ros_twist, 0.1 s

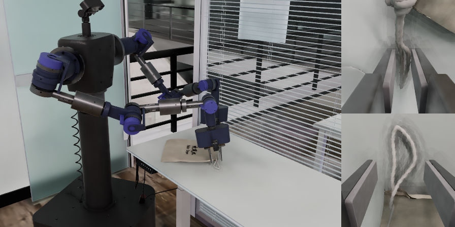R 632 -14 47, 15 9 -99, -89 -43 -17, 40. L 543 295 33, 0 0 -100, -79 -62 0, 13. Camera 977 -1620 878, -32 88 -34, 94 34 0

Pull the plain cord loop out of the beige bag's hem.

right_twist: {linear: {x: -0.001, y: -0.004, z: -0.006}, angular: {x: 0.00, y: 0.00, z: 0.00}}
right_gripper: {position: 0.040}
left_twist: {linear: {x: 0.000, y: 0.000, z: 0.000}, angular: {x: 0.00, y: 0.00, z: 0.00}}
left_gripper: {position: 0.000}
